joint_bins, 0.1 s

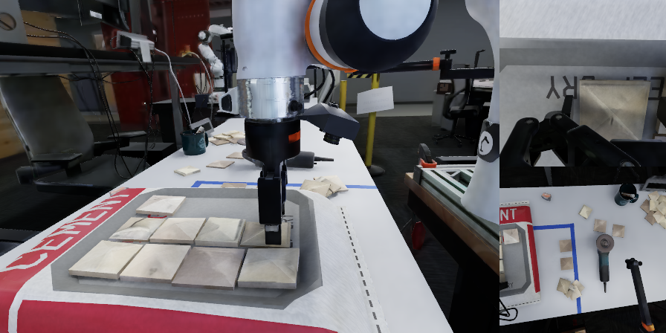R joints 20 8 -4 -159 0 167 13, 364 108 86, -1 0 -100, -6 100 0, 84. Camera 307 488 310, 22 -92 -31, -97 -22 -6

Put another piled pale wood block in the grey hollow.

124 120 124 125 123 123 115 255
